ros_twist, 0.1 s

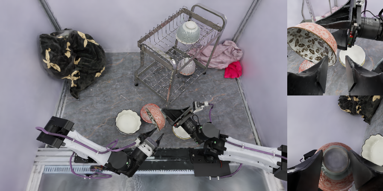R 145 -62 261, 74 65 16, 23 -2 -97, 50. L 48 -28 259, 77 -64 10, -63 -77 -8, 31. Camera -170 9 954, 50 3 -87, 1 -100 -3

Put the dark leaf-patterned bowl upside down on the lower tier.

right_twist: {linear: {x: 0.025, y: -0.024, z: 0.003}, angular: {x: 0.00, y: 0.00, z: 0.00}}
right_gripper: {position: 0.010}
left_twist: {linear: {x: -0.061, y: 0.057, z: 0.004}, angular: {x: -0.07, y: 0.01, z: -0.03}}
left_gripper: {position: 0.032}
